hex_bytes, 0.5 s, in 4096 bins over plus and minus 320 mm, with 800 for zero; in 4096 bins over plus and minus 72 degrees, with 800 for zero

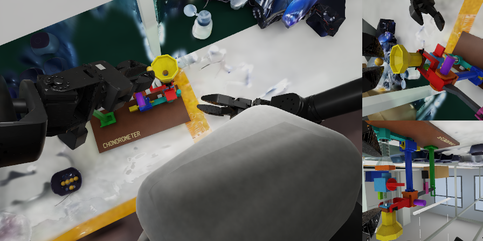R 55 732 210, -98 -8 18, 8 -100 2, 84. L -79 525 226, 43 73 53, -77 -1 64, 14. Camera 873, 0 98 20, 100 0 0

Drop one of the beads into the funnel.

80080080080080080018A7E27F794C7F980B7FFFFF
